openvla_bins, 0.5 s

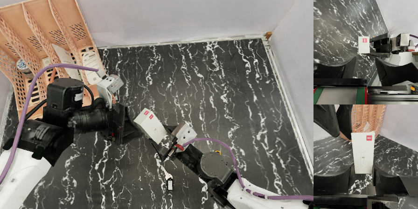R 3 89 621, -76 -58 30, 65 -70 30, 53. L -68 63 552, 78 -7 62, 61 26 -75, 62. Camera 750, 0 -38 -92

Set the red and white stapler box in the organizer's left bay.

128 128 128 128 128 128 33 149 125 145 127 128 130 174
